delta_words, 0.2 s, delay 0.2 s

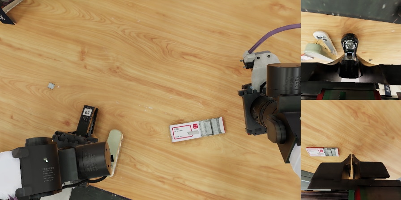R 218 716 85, -7 94 34, 98 1 18, 2. L -152 728 35, 2 99 12, -98 -1 20, 35. Camera 759, 0 99 17, 100 0 0

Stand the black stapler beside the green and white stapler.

R right 0 close 1 L right 6 down 19 away 2 tipaway 0 close 15
